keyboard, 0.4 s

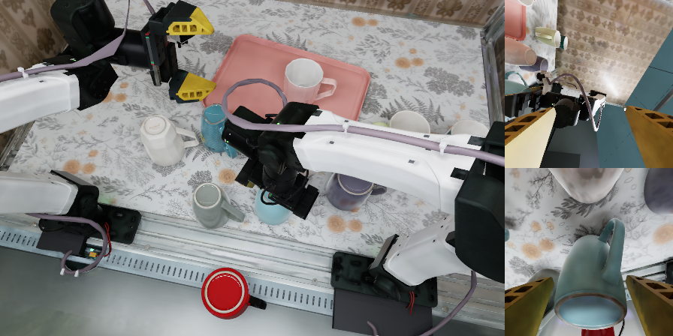R 44 625 223, -1 100 0, 86 1 -51, 92. L -71 409 371, 98 -1 -19, 4 -96 28, 91. Camera 701, 0 91 41, 100 0 0

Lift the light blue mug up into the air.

-
